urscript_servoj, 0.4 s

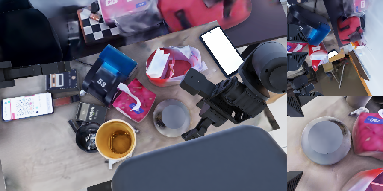R joints -8 -58 35 -131 -97 71 -32, 196 -133 20, -5 35 -93, 67 -68 -30, 108. L joints -57 73 -65 -100 107 53 -28, 403 156 201, 6 -87 -48, -39 -46 79, 20. Camera 126 32 862, 22 -7 -97, -28 -96 0
servoj([-0.1446, -1.0109, 0.6118, -2.2922, -1.7016, 1.2435, -0.5595]) # right
rq_move(0) # right
servoj([-0.9878, 1.2779, -1.1365, -1.7398, 1.8683, 0.9280, -0.4837]) # left
rq_move(208) # left

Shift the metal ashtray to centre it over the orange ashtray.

servoj([-0.4445, -0.8429, 0.9490, -2.2411, -1.8183, 1.4311, -0.9482]) # right
rq_move(207) # left
